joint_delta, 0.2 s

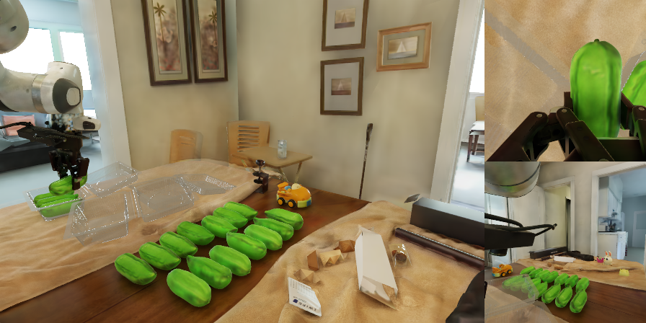R joints 38 30 17 -100 -3 129 30, 383 540 136, -9 7 -99, -42 90 10, 47. Camera 201 -448 435, 64 72 -27, 75 -66 -2

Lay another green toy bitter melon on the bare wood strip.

R453411512365498552390460
